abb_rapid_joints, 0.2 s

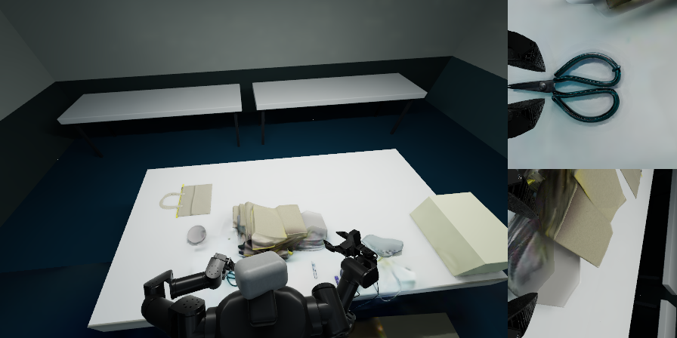R joints 3 -8 -46 -130 31 48 94, 383 -434 234, 76 34 -56, 40 -91 -1, 92. L joints -42 54 -85 -129 -41 57 -78, 298 194 30, 3 5 -100, -93 37 -1, 36. Camera -70 12 1349, 68 -4 -73, -9 -100 -3
T_ROB_R: MoveAbsJ [2.6,-7.7,-46.1,-129.7,30.7,48.0,93.6], vmax, fine, tool0;
T_ROB_R: g_MoveTo 92.4;
T_ROB_L: MoveAbsJ [-41.6,54.1,-84.8,-128.6,-40.6,57.1,-78.0], vmax, fine, tool0;
T_ROB_L: g_MoveTo 35.7;

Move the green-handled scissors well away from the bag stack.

T_ROB_L: MoveAbsJ [-41.3,53.9,-84.8,-128.0,-40.3,56.8,-77.6], vmax, fine, tool0;
T_ROB_L: g_MoveTo 36.3;
